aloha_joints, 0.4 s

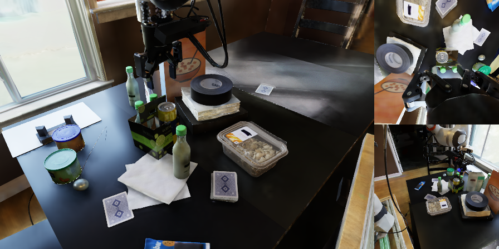R joints -11 25 17 -109 -12 133 21, 632 44 226, 1 -3 -100, 14 99 -3, 79. Camera 201 498 531, 49 -64 -59, -80 -59 -2
[-0.201, 0.429, 0.300, -1.898, -0.209, 2.324, 0.369, 0.90]

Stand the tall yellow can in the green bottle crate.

[-0.227, 0.438, 0.321, -1.909, -0.181, 2.326, 0.335, 0.89]
